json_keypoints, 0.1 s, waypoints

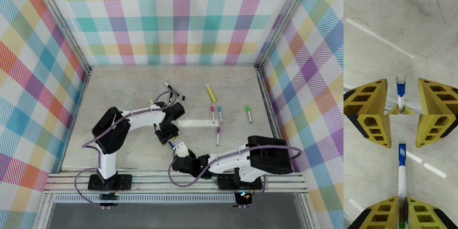R 124 -20 41, 59 39 -70, 56 -83 1, 8. L 198 27 47, -16 -9 -98, 56 -83 -1, 37. Camera -169 1 952, 50 1 -87, 0 -100 -1
{"right": {"points": [53.3, -67.1, 125.9, 116.3, -8.4, 41.1, 132.3, -31.9, 41.5]}, "left": {"points": [217.4, 37.7, 165.4, 214.4, 3.3, 47.0, 182.6, 50.2, 47.8]}}

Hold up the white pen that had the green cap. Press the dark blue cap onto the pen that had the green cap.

{"right": {"points": [37.0, -80.7, 125.9, 103.9, -25.5, 42.4, 115.1, -42.1, 42.7]}, "left": {"points": [242.5, 56.6, 198.5, 239.1, 20.7, 80.5, 207.1, 68.5, 80.9]}}
